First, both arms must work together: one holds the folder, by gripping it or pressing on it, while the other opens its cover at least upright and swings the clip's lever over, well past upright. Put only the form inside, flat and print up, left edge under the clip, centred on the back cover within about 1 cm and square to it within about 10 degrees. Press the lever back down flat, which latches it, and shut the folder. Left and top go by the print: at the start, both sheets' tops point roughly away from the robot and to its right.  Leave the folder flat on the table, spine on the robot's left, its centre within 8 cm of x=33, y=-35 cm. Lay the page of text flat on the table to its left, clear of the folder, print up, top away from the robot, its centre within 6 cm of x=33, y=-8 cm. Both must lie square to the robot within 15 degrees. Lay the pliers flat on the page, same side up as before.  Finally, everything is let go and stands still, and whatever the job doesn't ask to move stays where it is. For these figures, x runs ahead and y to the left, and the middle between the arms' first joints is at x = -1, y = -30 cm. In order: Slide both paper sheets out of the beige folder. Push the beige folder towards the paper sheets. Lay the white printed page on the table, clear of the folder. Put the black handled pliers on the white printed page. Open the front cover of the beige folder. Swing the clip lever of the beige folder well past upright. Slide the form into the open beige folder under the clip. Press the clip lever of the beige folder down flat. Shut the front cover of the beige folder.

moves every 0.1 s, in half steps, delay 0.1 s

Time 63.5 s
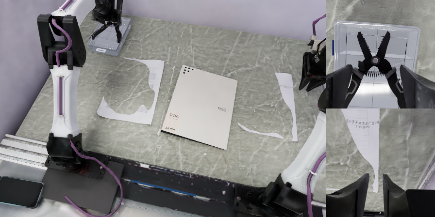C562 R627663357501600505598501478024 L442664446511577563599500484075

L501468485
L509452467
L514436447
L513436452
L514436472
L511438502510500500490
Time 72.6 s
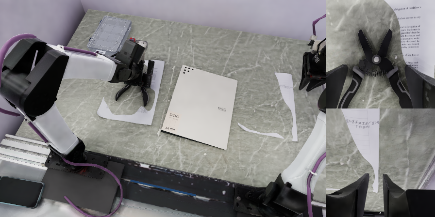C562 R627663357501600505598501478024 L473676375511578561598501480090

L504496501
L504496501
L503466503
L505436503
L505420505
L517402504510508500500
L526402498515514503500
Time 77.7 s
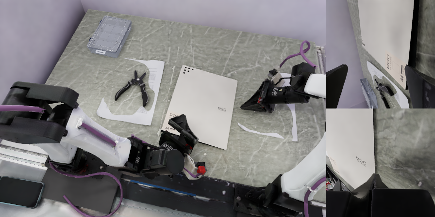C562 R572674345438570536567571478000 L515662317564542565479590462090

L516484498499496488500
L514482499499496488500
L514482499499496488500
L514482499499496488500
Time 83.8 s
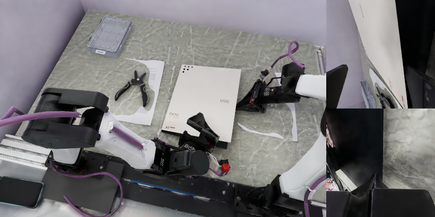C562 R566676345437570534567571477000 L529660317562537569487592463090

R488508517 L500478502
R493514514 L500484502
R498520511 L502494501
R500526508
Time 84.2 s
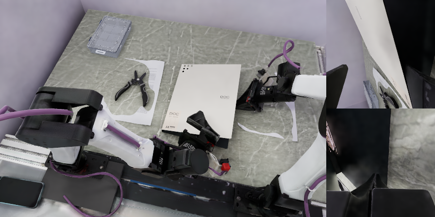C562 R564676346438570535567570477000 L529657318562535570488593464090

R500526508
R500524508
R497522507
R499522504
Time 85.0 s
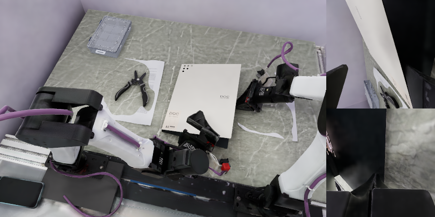C562 R564679347438570536567571477000 L529657318562535570488593464090

R500506500
R500506500
R500506500
R500506500
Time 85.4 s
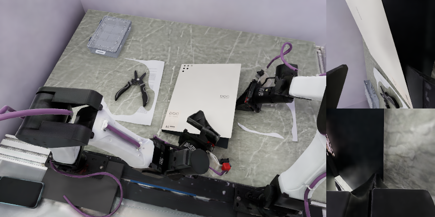C562 R564679347438570536567571477000 L529656318562535570488593464090

R500506500
R500506500
R500506500
R502506500
R501506498
R501504498
R501504498 L514516497
R501504498 L525530492500498500500
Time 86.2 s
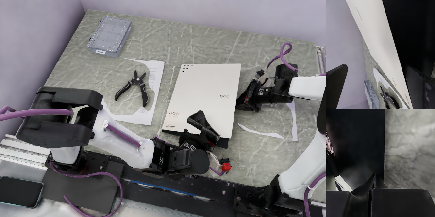C562 R563679348438570536567571477000 L529657318562535570488593464090

R501504498 L539530499
R501504498 L545524508
R501504498 L545506518497496495500
R501504498 L544494522496496491500
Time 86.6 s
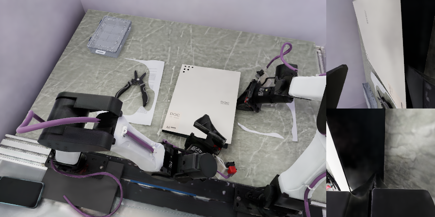C562 R563679348438570536567571477000 L536662317562535570487593465090

R501504498 L521490528485490481494
R501504498 L498492527475488473494
R501504498 L481488523467484467486
R501504498 L473478517462482460490
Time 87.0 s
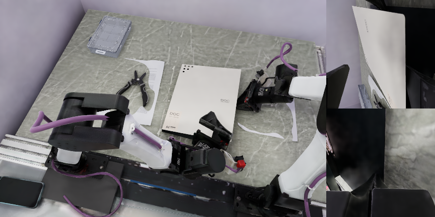C562 R563679348438570536566571477000 L539660320561534572496592460084

R501504498 L462462515459480456480
R501504498 L451456511459478458486
R501504498 L443460511456476463482
R501504498 L439466510456474469490
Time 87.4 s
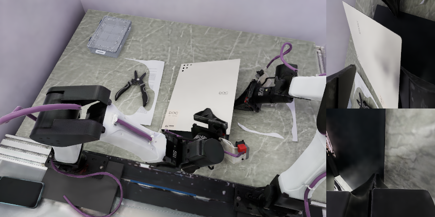C562 R563679348438570536566571477000 L538652321562531572521582447063

R501504498 L433470512455472474486
R501504498 L431470512455470476491
R501504498 L429464513455470476487
R501504498 L429458513455468476492
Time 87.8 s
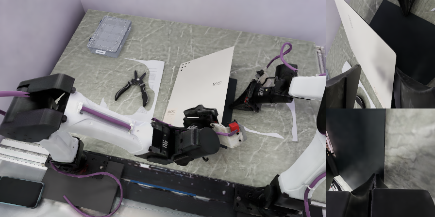C562 R563679348438570536566571477000 L531644322559534574541566437047

R501504498 L428454515452466479490
R501504498 L424456516451466483495
R501504498 L423468514449466485493
R501504498 L416480512450468487500
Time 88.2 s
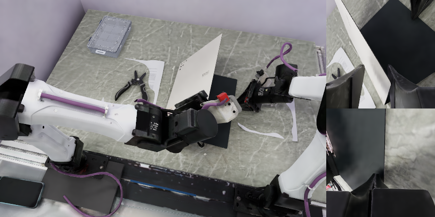C562 R563679348438570536566571477000 L525633324553539575560545434036

R501504498 L415494508450468487494
R501504498 L417498505451466485500
R501504498 L420500502451466483495
R501504498 L422498502450466481500
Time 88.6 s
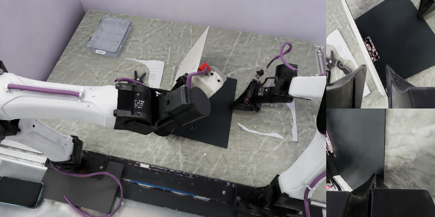C562 R563679348438570536566571477000 L516628327546549574574525438030

R501504498 L422502502448468481500
R501504498 L422502500448470481500
R501504498 L420506500446472482500
R501504498 L419508498445472484500
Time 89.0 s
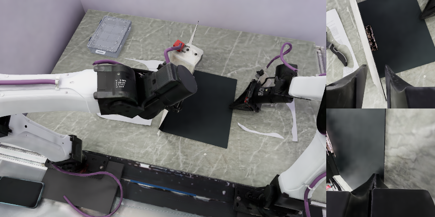C562 R563679348438569536566571477000 L507624330541558570586500449028

R501504498 L416512499443474485500
R501504498 L417514497441476487500
R501504498 L415520497441484483500
R501504498 L415522497439492477500
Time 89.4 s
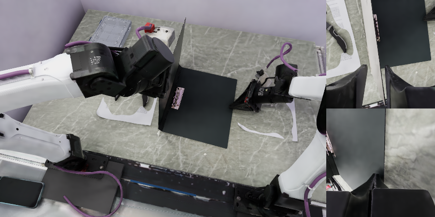C562 R563679348438569536566571477000 L496623335537569562592482465028

R501504498 L414530500439502475500
R501504498 L413544496437510478500
R501504498 L439556477448518488500
R501504498 L448568469452526489500
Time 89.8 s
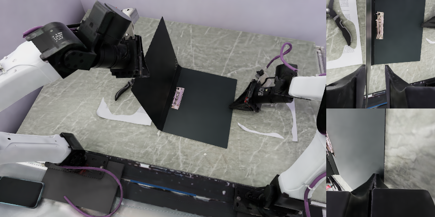C562 R563679348438569536566571477000 L482622344542574552590462481028

R501504498 L451572466456530486500
R501504498 L439574475457528481500
R501504498 L432574483460526479507
R501504498 L443576476463532474507
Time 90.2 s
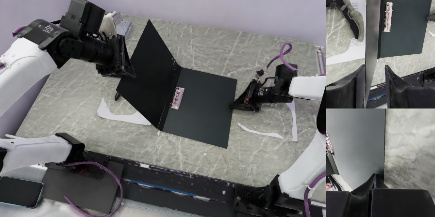C562 R563679348438569536566571477000 L474628347548577542587454483029

R501504498 L449580475463534472506
R501504498 L468566469467532475500
R501504498 L476564467471532474509
R501504498 L478564466473530472508
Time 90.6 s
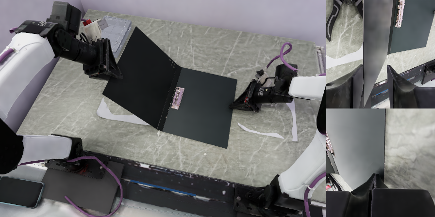C562 R563679348438569536566571477000 L463638351557577528582446483037

R501504498 L468576469470528468506
R501504498 L476566467471522472500
R501504498 L483566461475520471512
R501504498 L490562459481518470512
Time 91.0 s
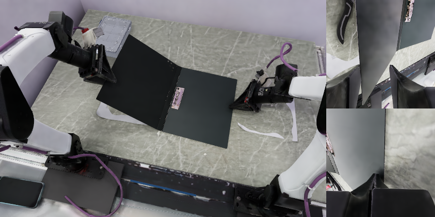C562 R563679348438569536566571477000 L456648354562576519578440483044

R501504498 L490564459481516470509
R501504498 L491562463481512470500
R501504498 L504550464485510473506
R501504498 L512538464488508474506
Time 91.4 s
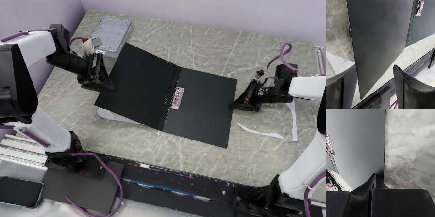C562 R563679348438569536566571477000 L451659354567574512574436482054

R501504498 L518530463488506476505
R501504498 L520522462488504476500
R501504498 L522516462486502475500
R501504498 L524512462486500475500
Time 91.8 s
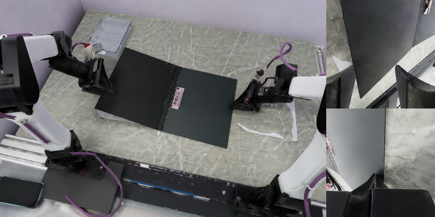C562 R563679348438569536566571477000 L449665354568573510573435479060

R501504498 L524512462486500475500
R501504498 L523512460484500475500
R501504498 L521512460484500477500
R501504498 L519506460485500479500
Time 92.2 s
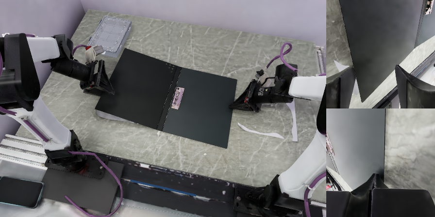C562 R563679348438569536566571477000 L450668354570571509571433479060

R501504498 L519500459485500479500
R501504498 L519496459485500479500
R501504498 L520494456483498479500
R501504498 L520494456483498479500
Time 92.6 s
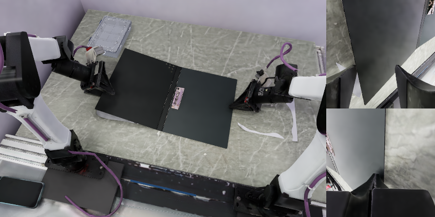C562 R563679348438569536566571477000 L450669354570571509571433478060

R501504498 L521492458483498479500
R501504498 L519492460483498481500
R501504498 L516490474489500486500
R501504498 L512490483491500490500
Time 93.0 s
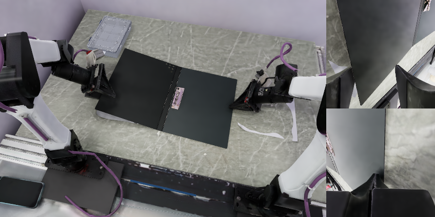C562 R563679348438569536566571477000 L451669351573568507567429481060

R501504498 L508494490496500493500
R501504498 L503498495
R501504498 L503498495
R501504498
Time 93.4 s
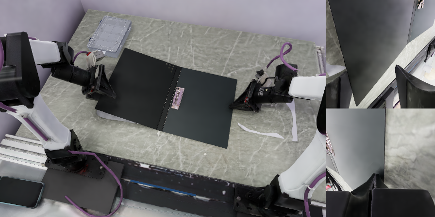C562 R563679348438569536566571477000 L452668350576565506565426483060

R501504498
R501504498
R501504498
R501504498 L477500507
R501504498 L456500514
R501504498 L436500523
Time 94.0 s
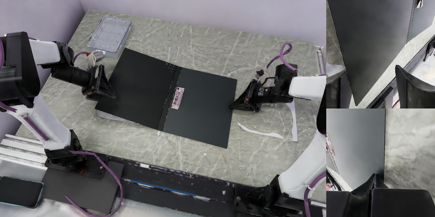C562 R563679348438569536566571477000 L451668348577564504564424485060

R501504498 L424496536505502503500
R501504498 L442464534510506506500
R501504498 L464434521508506506500
R501504498 L481410508506508507500
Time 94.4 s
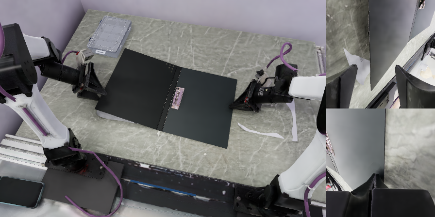C562 R563679348438569536566571477000 L443667352578562506562423487060

R501488498 L517424502508506519495
R501472498 L545442500513504530495
R501464498 L561464496514502534500
R479464505 L573490497511498538493
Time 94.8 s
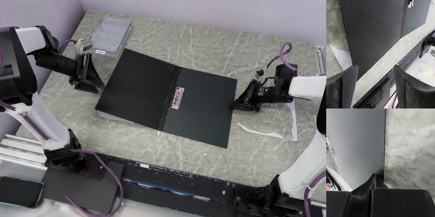C562 R563679348438570536567571477000 L447656352576565506565426480056

R456464513 L567510507510490541493
R437466519 L570520516513486544495
R443466522 L551516525515484538500
R445464529 L553512533519482537493
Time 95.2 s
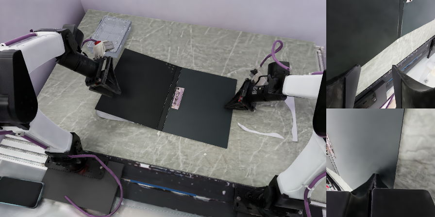C562 R556679348439573533570568478000 L463656346565576502574438474049

R447464535505504505500 L556510536523478536493
R438464541505504505500 L569512533526480539495
R446464540506504507500 L559506533524482533500
R445464544506506507500 L557502540526480533494
